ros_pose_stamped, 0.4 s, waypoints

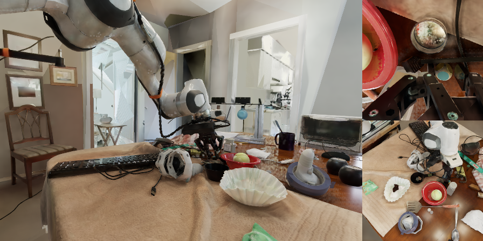R 808 88 18, 29 -14 -95, -24 95 -21, 33. Camera 168 -378 244, 68 73 -9, 73 -68 2
pose: {position: {x: 0.8077, y: 0.0877, z: 0.0182}, orientation: {x: -0.133, y: 0.978, z: -0.089, w: 0.134}}
gripper: {position: 0.0331}

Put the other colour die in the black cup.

pose: {position: {x: 0.8176, y: 0.0916, z: 0.0148}, orientation: {x: -0.132, y: 0.977, z: -0.083, w: 0.148}}
gripper: {position: 0.0332}
